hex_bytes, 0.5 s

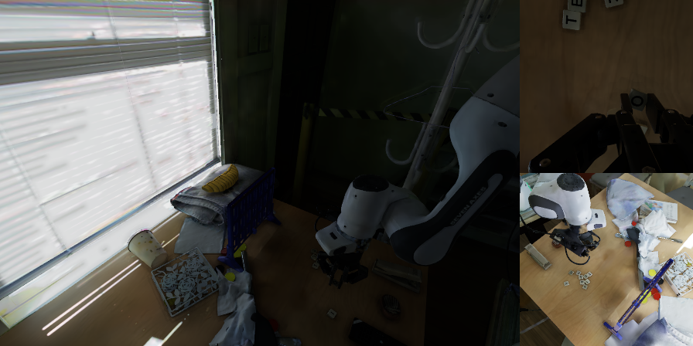R 239 637 440, -2 100 0, 91 2 -41, 22. Camera 697, 2 53 84, 100 -4 0

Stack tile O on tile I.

5958378667F580DADBFFF
